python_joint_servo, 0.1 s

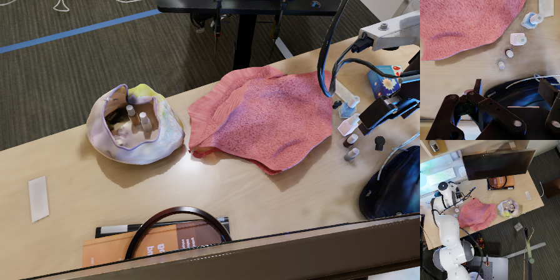R joints 13 42 4 -83 -4 126 -7, 690 200 155, -1 -1 -100, -40 91 0, 88. Camera 965 -126 607, -45 0 -89, -2 100 1
arm.servo_j([0.223, 0.733, 0.076, -1.455, -0.065, 2.192, -0.128])
arm.gripper.move(0.088)

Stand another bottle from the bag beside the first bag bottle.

arm.servo_j([0.222, 0.739, 0.078, -1.451, -0.066, 2.200, -0.131])
